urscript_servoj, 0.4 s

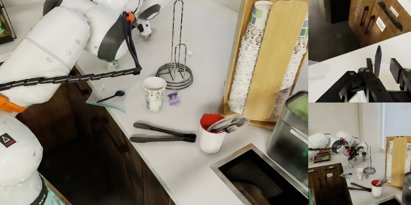R joints 3 59 26 -60 24 99 50, 616 391 147, -46 60 -65, 67 72 19, 34. Camera -74 -494 768, 56 50 -66, 66 -75 0
servoj([0.0578, 1.0333, 0.4476, -1.0456, 0.4253, 1.7355, 0.8812])
rq_move(157)

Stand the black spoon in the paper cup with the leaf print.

servoj([0.0464, 0.8107, 0.4273, -1.2840, 0.3389, 1.8196, 0.8290])
rq_move(158)
